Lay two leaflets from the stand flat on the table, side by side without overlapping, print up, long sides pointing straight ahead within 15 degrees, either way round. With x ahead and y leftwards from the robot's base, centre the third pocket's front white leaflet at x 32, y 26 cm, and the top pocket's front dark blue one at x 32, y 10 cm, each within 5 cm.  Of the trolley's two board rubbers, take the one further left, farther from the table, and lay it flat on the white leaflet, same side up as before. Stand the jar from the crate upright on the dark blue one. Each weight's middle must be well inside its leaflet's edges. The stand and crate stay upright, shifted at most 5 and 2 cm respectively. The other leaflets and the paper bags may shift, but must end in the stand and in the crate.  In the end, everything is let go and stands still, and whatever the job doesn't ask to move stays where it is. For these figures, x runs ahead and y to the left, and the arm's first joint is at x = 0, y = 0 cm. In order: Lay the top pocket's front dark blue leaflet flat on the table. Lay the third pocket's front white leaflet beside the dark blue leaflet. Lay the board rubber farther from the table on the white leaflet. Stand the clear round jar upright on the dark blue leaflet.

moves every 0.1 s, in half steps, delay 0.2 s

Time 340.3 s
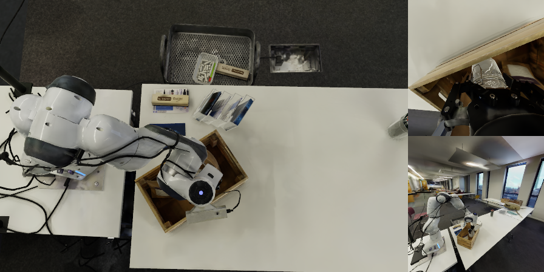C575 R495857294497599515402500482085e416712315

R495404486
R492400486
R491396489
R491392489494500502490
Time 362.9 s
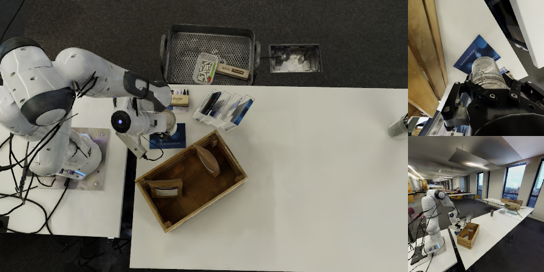C575 R457863357524594524429500571085e401706337

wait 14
R504494502495500506490
R506488505490500510490
R508482507485500514490
R504476505481500515490
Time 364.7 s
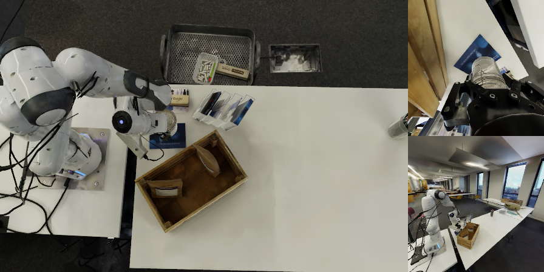C575 R458863357523594524429499571085e401706337

R501472492480502513490
R501468479480502510490e422486507
R500472467485504504490
R498476458490504500490
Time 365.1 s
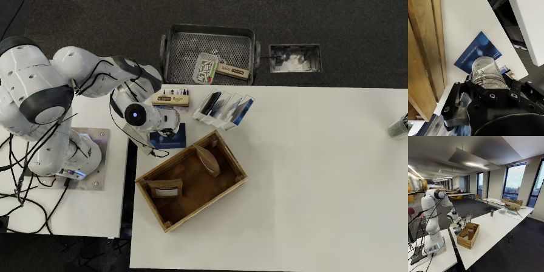C575 R461862358514597519428497569085e399706338

R497486457
R498492464500502497490
R498498474505500494490
R498502481507498492490
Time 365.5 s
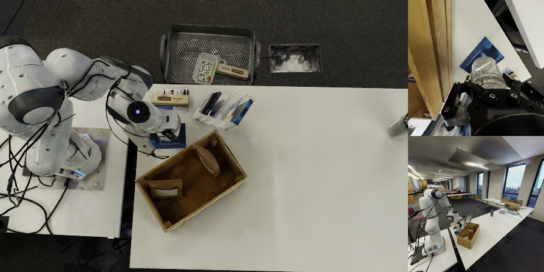C575 R461861353513598513429499571085e395705337

R500502493507498492490
R501504502509496488490
R502508506510496487490
R503506508509496488490
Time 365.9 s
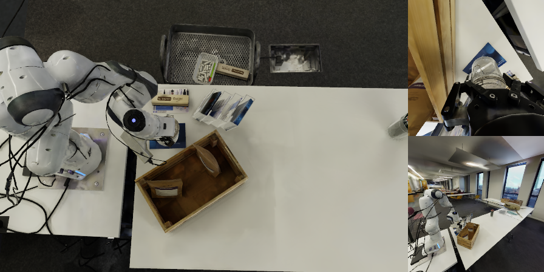C575 R460862348515598516430499572085e396705337

R504510505510496487490
R502510503512498486490
R504508505510498490490
R508504501507498492490
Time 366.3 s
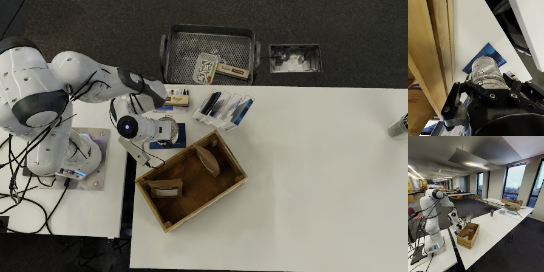C575 R459863348520596520430499571085e398705336

R510502503504498495490
R509500505
R506500505
R506500505
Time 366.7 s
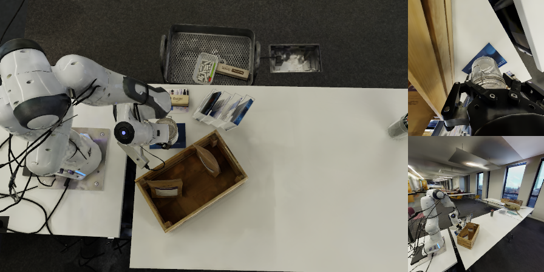C575 R459864348522595524429499571085e400705335

R502500503
hold
hold
hold
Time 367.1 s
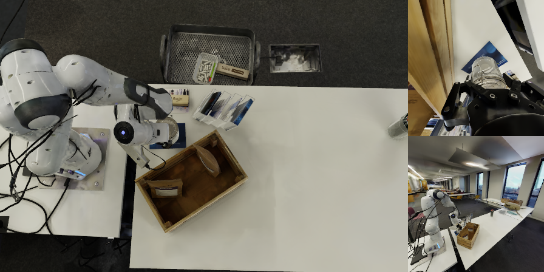C575 R459864349524594524429500571085e400705335

hold
hold
hold
hold
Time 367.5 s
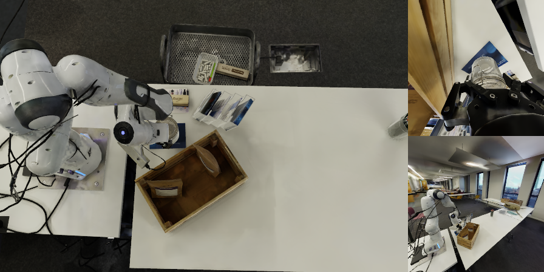C575 R459864349524594524429500570085e400705335

hold
hold
hold
hold
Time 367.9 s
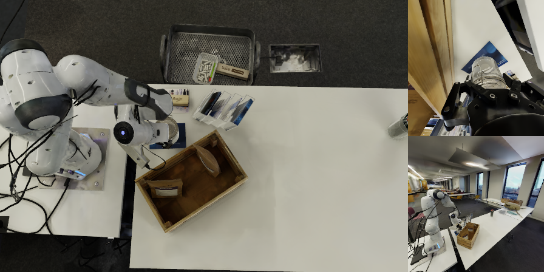C575 R459864349524594524429500571085e400705335

hold
hold
hold
hold
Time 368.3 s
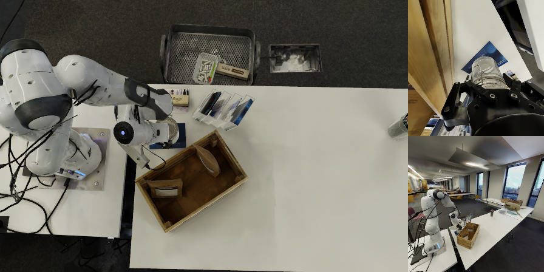C575 R459864348524594524429500571085e400705335

hold
hold
hold
hold
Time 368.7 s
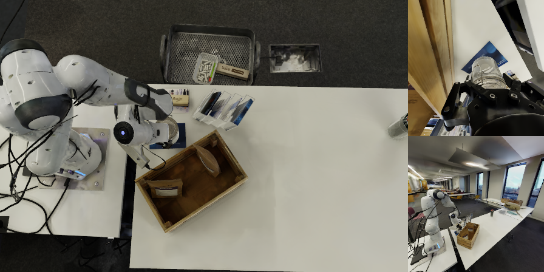C575 R459864348524594524429500571085e400705335

hold
hold
hold
hold
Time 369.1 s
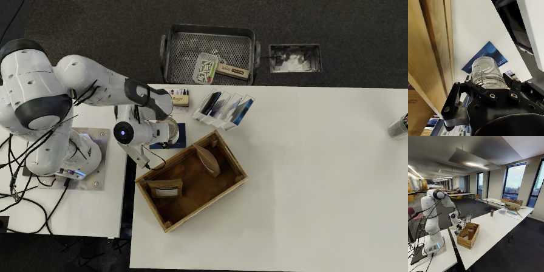C575 R459864348524594524429500571085e400705335

hold
hold
hold
hold
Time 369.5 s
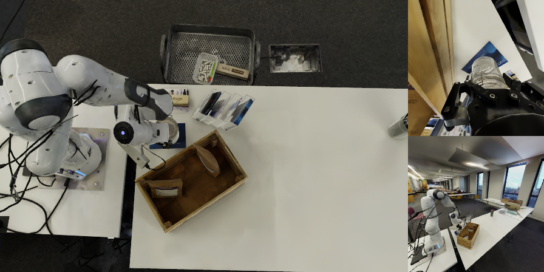C575 R459864348524594524429500571085e400705335

hold
hold
hold
hold
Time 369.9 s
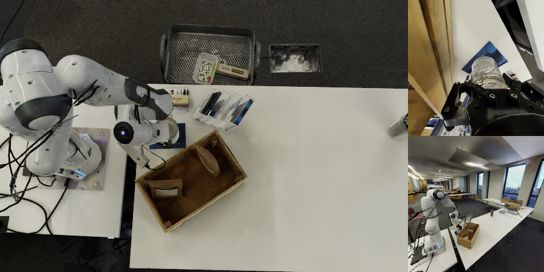C575 R459864348524594524429500571085e400705335

hold
hold
hold
hold
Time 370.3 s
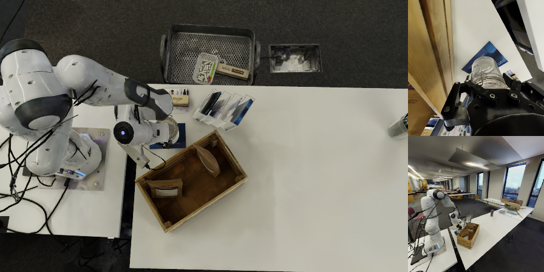C575 R459864348524594524429500571085e400705335

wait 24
R501498502500500500514
R501500502
R502500499
R500500500
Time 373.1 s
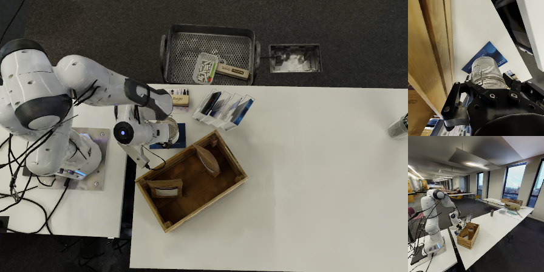C575 R459864348524594524429500571087e400705335

hold
R497504500
R497504500
R497504500
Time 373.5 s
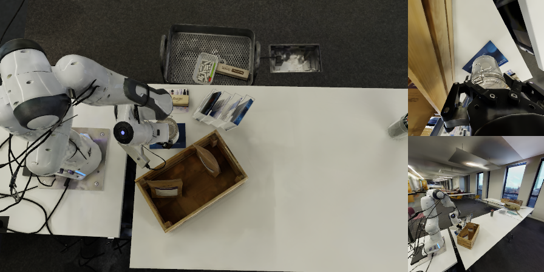C575 R460863348524594524429500571088e400705335

R497504500
R497504500
R491502495496500505500
R485502487493500508500
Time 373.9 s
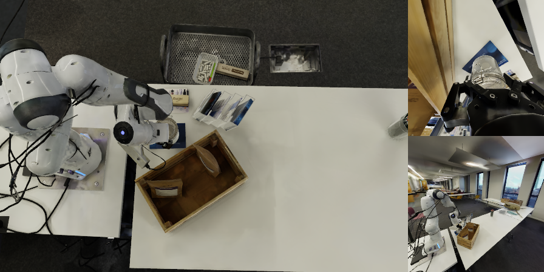C575 R460863348524594524429500571088e400705335

R478496481485500514500
R472488474477498520500
R473458475473498521500
R476430478472498519500e317492537
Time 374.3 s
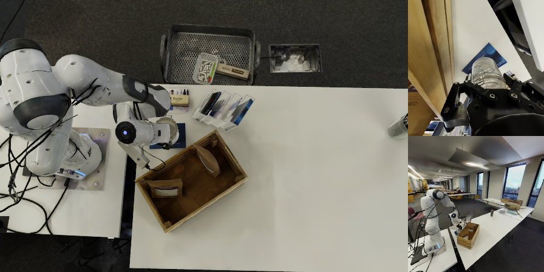C575 R458864347520595523430498571088e398705335

R477400483471500518500e264506558
R473378481473502518500e232526575
R474360470472504516500e225548583
R478350461470504510500e244566583
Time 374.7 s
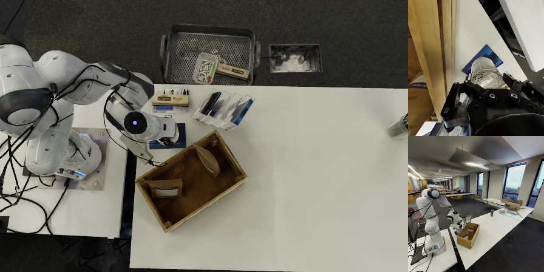C575 R458858349509598517428495569088e386705338

R493348465474504502500
R500354480480502500500
R503374490484500502500
R508390497490500503500
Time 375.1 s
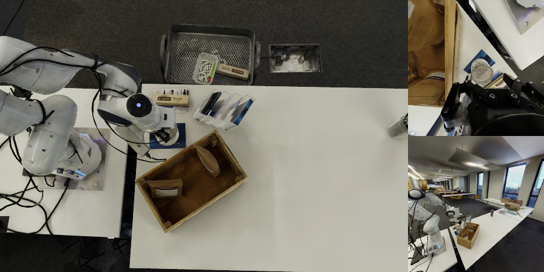C575 R455839346501600506429497571088e356710347

R507426500494498502500
R508454501
R507476502
R507486502
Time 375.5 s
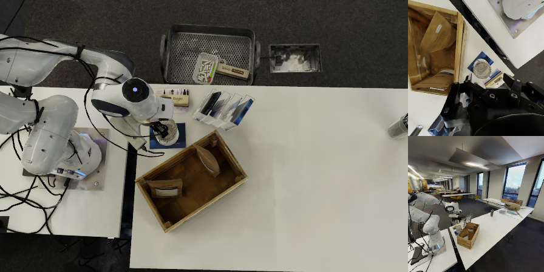C575 R455825345501600500430501572088e342717352

R508488504
R506488505
R508490507
R506494505
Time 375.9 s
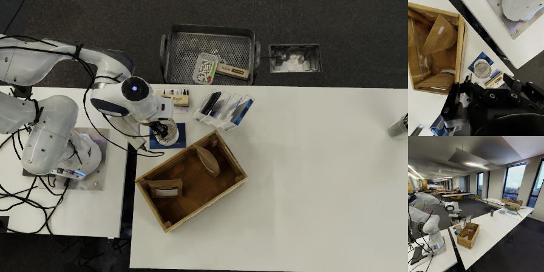C575 R455824344501600499430501571088e341718352

R504498505
R502502503
R500504503
hold
